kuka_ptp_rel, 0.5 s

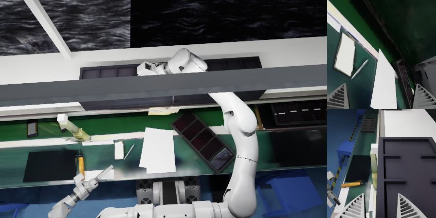R joints 25 -21 -71 -70 49 -47 64, 563 173 634, -1 77 -64, 100 2 0, 49. L joints 108 54 -1 -60 -80 22 -69, 271 383 138, 67 -66 -34, -1 -47 88, 104. Camera 52 24 1540, 40 -1 -91, -5 -100 -1

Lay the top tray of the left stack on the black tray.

R: PTP_REL {A1 -2.38, A2 2.69, A3 -0.25, A4 0.56, A5 -0.09, A6 0.65, A7 -3.27}
R: GRIP(49.9)
L: GRIP(104.6)
